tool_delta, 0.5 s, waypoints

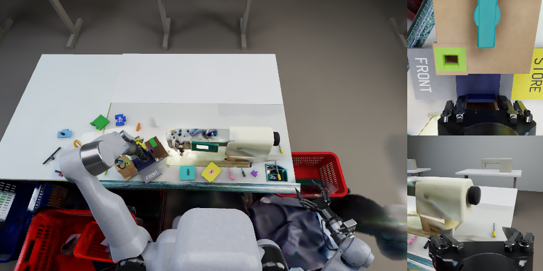R 432 982 225, -34 29 90, 94 1 35, 88. L -333 1146 429, 21 97 15, -57 -1 82, 51. Camera 1171, -2 90 44, 100 2 0

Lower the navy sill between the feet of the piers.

L500500499500500500515
